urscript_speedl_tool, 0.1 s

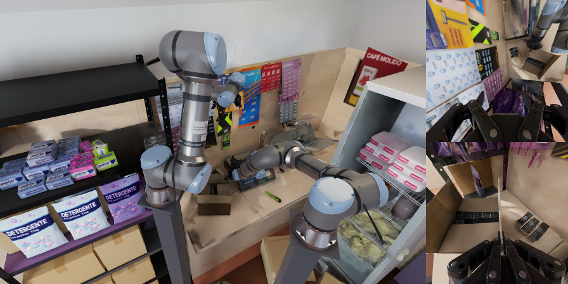R 99 1215 1170, -68 73 -2, 0 3 100, 4. L 11 661 1164, -37 86 34, 32 46 -83, 88. Camera 748, 0 60 80, 100 0 0

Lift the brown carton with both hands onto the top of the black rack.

speedl(in_tool([0.000, 0.000, 0.000, 0.00, 0.00, 0.00]), a=5) # right
rq_move(255) # right
speedl(in_tool([0.071, 0.214, 0.290, -0.02, -0.13, 0.19]), a=5) # left
rq_move(0) # left
